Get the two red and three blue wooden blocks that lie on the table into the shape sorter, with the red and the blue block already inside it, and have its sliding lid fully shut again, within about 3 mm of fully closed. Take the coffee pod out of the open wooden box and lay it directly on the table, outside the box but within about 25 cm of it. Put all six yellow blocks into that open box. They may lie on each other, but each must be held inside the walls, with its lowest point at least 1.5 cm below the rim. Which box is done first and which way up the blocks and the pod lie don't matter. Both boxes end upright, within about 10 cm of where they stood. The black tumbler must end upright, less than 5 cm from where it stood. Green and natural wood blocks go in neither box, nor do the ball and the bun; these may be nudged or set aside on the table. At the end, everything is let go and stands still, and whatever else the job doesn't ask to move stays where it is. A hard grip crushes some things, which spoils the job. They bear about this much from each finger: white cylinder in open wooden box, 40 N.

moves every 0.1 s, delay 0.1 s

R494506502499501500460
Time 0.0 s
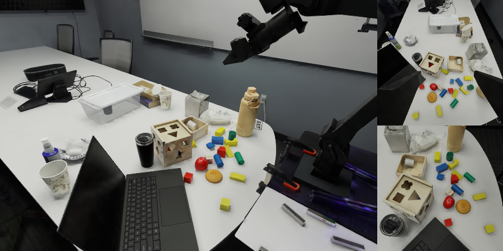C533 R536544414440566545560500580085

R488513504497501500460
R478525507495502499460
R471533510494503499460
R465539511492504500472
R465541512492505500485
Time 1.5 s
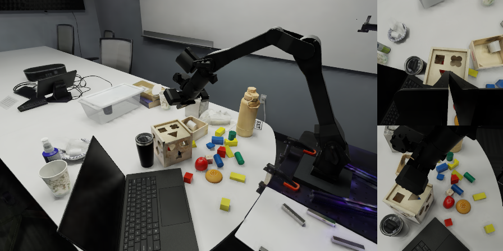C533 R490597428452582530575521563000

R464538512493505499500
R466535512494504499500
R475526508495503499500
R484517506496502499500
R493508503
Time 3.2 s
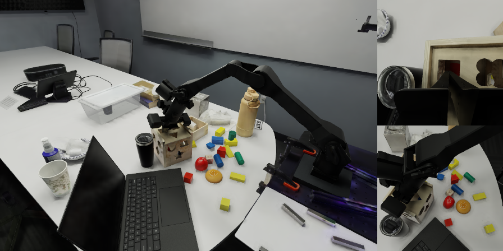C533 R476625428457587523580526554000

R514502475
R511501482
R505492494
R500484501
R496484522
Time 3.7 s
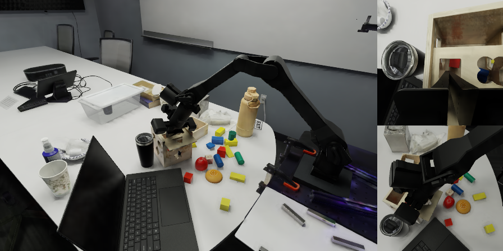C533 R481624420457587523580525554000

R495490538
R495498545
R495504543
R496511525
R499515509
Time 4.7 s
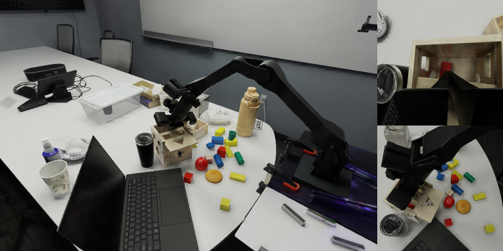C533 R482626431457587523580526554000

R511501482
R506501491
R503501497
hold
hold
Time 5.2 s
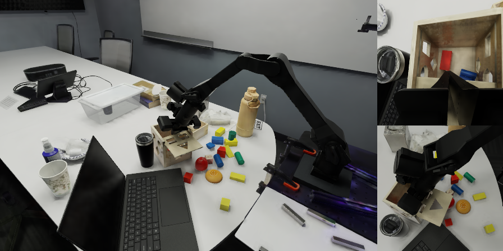C533 R486626425456587523580526554000

R499490503500501500500
R499481506
R512473511493512503540
R526472514485523505540
R536474516480531506540
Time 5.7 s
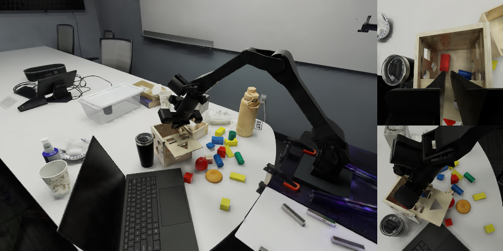C533 R489618428457588523585530543019

R538476516480533505520
R539480516481534504500
R539484515481534504500
R538494515481534504500
R539502515481535504500
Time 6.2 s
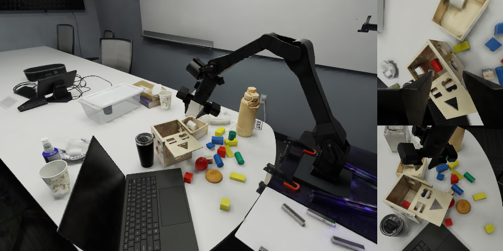C533 R507608436463591517589540478048

R539512516482535503500
R539519516482535502500
R538527516482535502500
R538533515483536501500
R538539515484536501500
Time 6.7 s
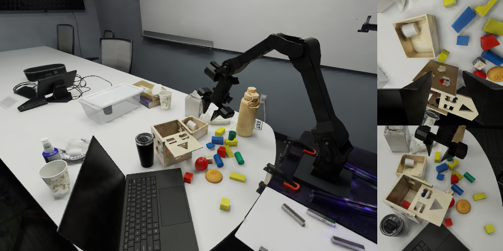C533 R526616445468594509555526420048

R538541517484536500500
R535543515485533500500
R534542515487532499500
R525532511491524499500
R517522507494516500500
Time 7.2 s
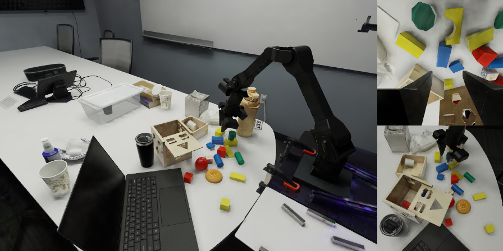C533 R544636452474597503500503400048

R507509504498507500500
R502503501
hold
hold
hold
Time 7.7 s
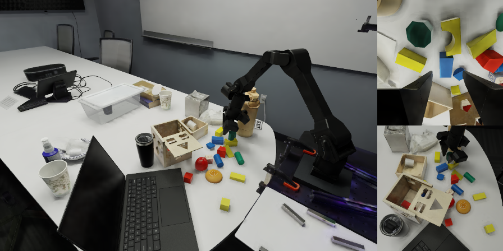C533 R546640453475597502490499401048

hold
R498509500
R495519500
R493526501
R492529501
R494523501
R496516502
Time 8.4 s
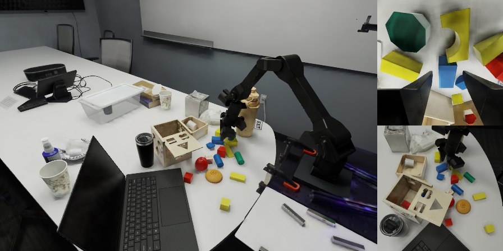C533 R544650453474597502491499400048

R498507501500500500472
R500503501500500500472
R500501500500500500483
R500500501500500500494
R500500500500500500494
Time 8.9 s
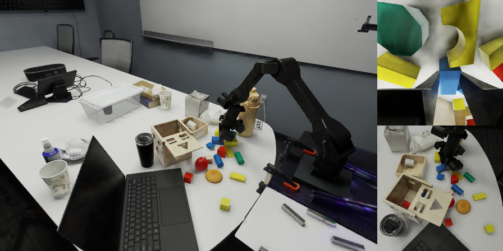C533 R543653453474597502491499400027

R500500500500500500494
R500500500500500500504
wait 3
R500491500
R500482500
R497467499501498500500
R494458498502495500500
R481455494507483499500
R470457490511472499500
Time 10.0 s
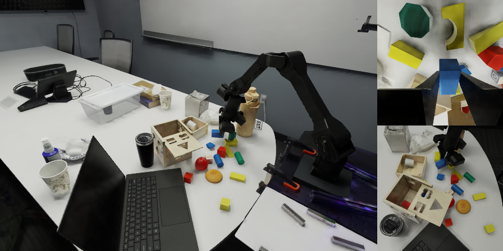C533 R541640453475597502496501400027

R462459488514466498500
R462460488515465498500
R461463488515465497500
R461465489515465496500
R461470489515465496500
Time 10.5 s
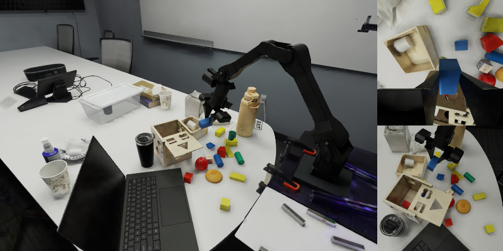C533 R523621447474596510552522417027

R462473489515465496500
R462479488515465495500
R462484488515466495500
R461491488515466494500
R461494488516466494500
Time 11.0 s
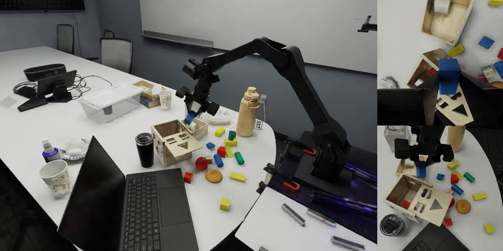C533 R504610441472594517590532470027

R462498488516466493500
R462501489516466493500
R460508489516467492500
R461515489516467491500
R470529494512475493500
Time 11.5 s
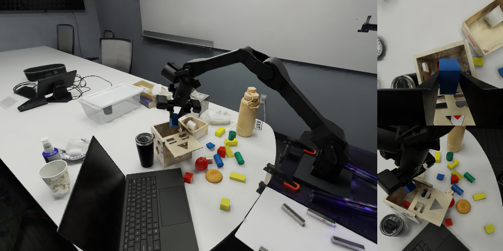C533 R485612434470592524592521533027

R477542497508483494500
R488541502503494497500
R494532502500498498500
R497520502
R498514501
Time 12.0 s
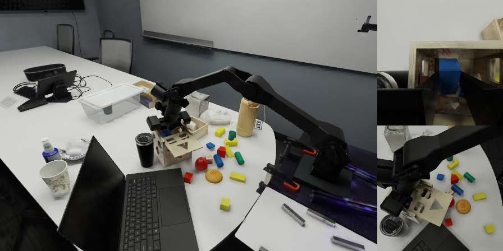C533 R477630433471592526584511553027

R499507501500500500514
R500502500500500500511
R499498499500500500507
R500498500
R499498500
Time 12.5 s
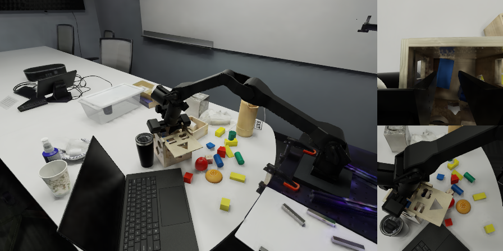C533 R477632434472592526584511553035

hold
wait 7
R501490499
R503482498
R511472493504492497515
R520467489507483495515
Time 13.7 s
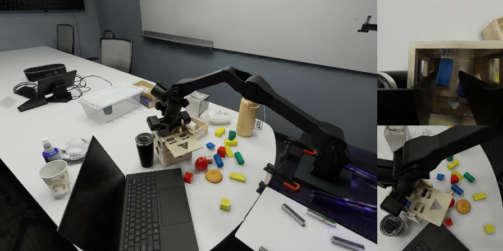C533 R478627433471592526583510554039

R526473487511474491506
R528480487513469489500
R530484487514467488500
R530484487514467488500
R530484488514467487500
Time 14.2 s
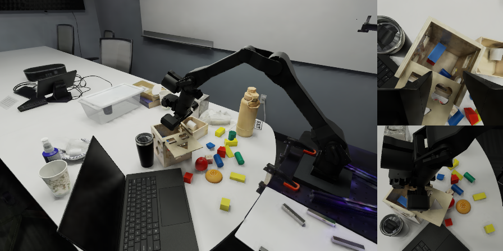C533 R491615427471591530548487587049

R530487487514466487500
R530493487514467486500
R529498487514467486500
R529504487514467486500
R529508487513467486500
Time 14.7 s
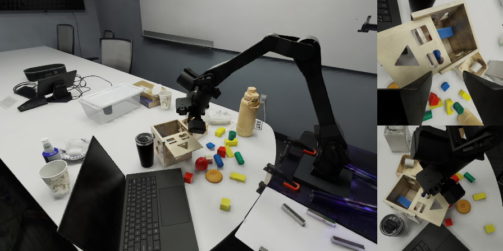C533 R505610421472590534487461591049

R530514487513467485500
R529516487514468485500
R529521488514468485500
R529524487513468485500
R530529487513468484500
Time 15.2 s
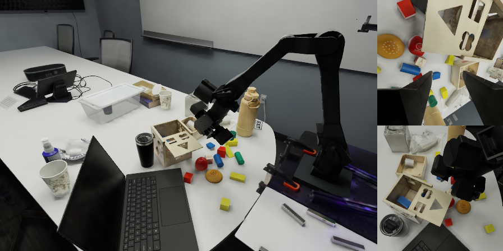C533 R520618415472588538432454557049

R530531487513468484500
R530534488513468483500
R529536487513468483500
R528536487513470484500
R527534488512472484500
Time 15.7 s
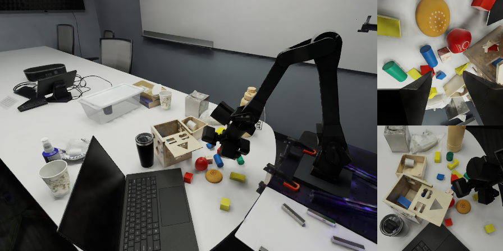C533 R535633409473587542405470501049

R521525491508479488500
R515517494506486492500
R507508497503494496500
R502503499
hold
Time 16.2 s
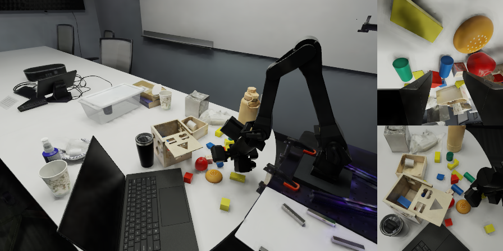C533 R542642405474586544405486471049

hold
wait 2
R498509504
R494516509
R491521512
R490524514500500501500
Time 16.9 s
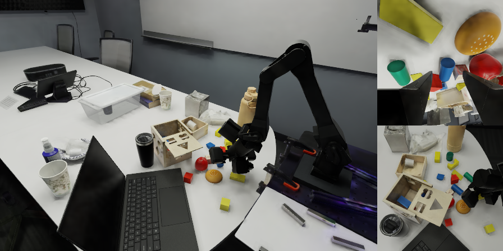C533 R541647407474586544405486472049

R492520511
R494514508
R498506503500499500471
R499502501500499500471
R500500500500500500484
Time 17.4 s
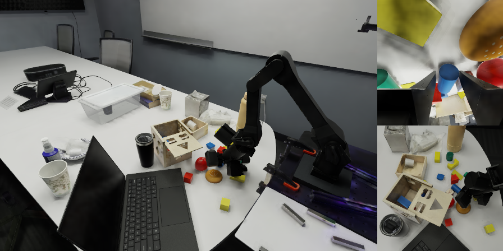C533 R538654411474586544405485472031

R499500500500500500494
R500500499500500500494
R500500500500500500494
R500500500500500500504
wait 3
R502491498
R503482495
R493467500496508505500
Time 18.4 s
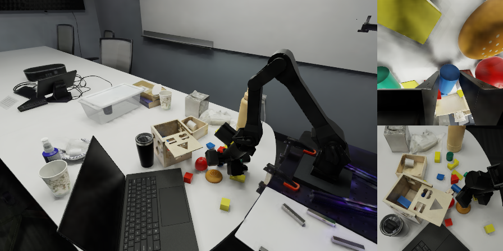C533 R538652411473586544405485472027

R483457505493516510500
R474451512489523514500
R471450514487526515500
R468449516486528516500
R469450516487529515500
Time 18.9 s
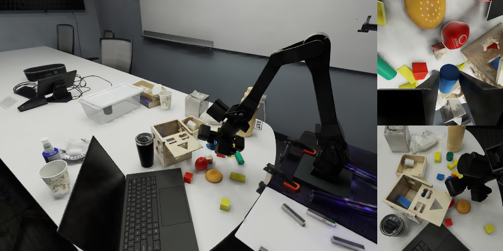C533 R528630415472587539406466508027

R467452516486530516500
R466454517485531516500
R465458517485532516500
R465463517485532516500
R466471517484532515500
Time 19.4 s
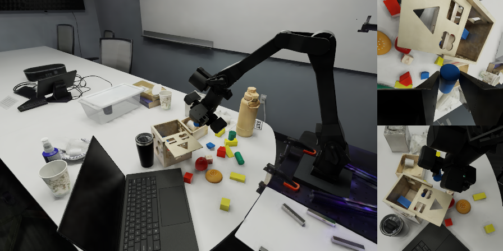C533 R511608423469589534437454563027

R466475517484532515500
R466482517484532515500
R465486517484532515500
R464501518483532514500
R463512518482532514500
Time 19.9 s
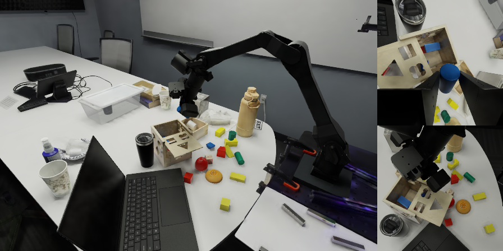C533 R493599432465589529494467594027

R469533515485525509500
R475547513488519506500
R484555508493510501500
R489554507496505500500
R494543504498501499500
